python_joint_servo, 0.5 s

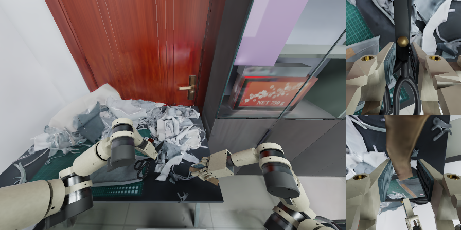R joints 140 -97 45 110 40 -104 4, 382 -110 130, 21 55 -81, -93 36 0, 31. L joints -132 -112 155 -97 -14 117 -48, 453 101 134, 27 -14 -95, -46 -89 0, 18. Base. Camera 121 -2 674, 77 0 -63, 0 -100 1
right.servo_j([2.450, -1.686, 0.782, 1.922, 0.696, -1.809, 0.066])
right.gripper.move(0.031)
left.servo_j([-2.305, -1.951, 2.702, -1.689, -0.250, 2.034, -0.839])
left.gripper.move(0.018)
base.move(0.000, 0.000, 0.000)

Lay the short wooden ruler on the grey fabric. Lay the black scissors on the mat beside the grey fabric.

right.servo_j([2.450, -1.686, 0.782, 1.922, 0.696, -1.809, 0.067])
right.gripper.move(0.009)
left.servo_j([-2.306, -1.952, 2.702, -1.689, -0.250, 2.034, -0.836])
left.gripper.move(0.002)
base.move(0.006, 0.013, 0.024)
